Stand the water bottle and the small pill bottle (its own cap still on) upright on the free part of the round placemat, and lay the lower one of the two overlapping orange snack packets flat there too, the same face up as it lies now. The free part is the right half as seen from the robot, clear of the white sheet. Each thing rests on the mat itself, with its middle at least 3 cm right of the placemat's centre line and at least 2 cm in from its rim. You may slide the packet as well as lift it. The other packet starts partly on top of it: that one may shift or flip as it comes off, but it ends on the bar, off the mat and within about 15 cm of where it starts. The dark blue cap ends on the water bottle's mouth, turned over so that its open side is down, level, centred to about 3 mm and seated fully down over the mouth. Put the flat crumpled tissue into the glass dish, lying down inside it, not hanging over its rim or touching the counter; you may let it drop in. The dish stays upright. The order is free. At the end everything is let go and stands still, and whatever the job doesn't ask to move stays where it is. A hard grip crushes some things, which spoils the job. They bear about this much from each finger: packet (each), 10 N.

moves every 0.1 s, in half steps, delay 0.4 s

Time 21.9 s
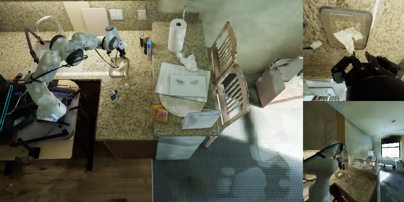C564 R444881547521598502495499600045e372760461

R481492482496498507500
R484490485498498506500
R489488488
R494490492
R497494495
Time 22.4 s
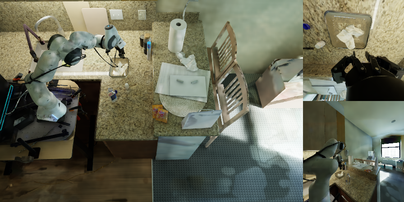C564 R442879546520598501495500600045e370757460

R498500499
R502504501
R502504504
R503504505
R503504505
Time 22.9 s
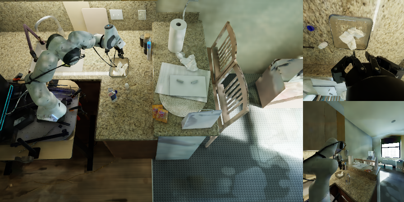C564 R440877544518598500495501600045e370755458

R503504505
R503504505
R503504505
R503504505
R503504505
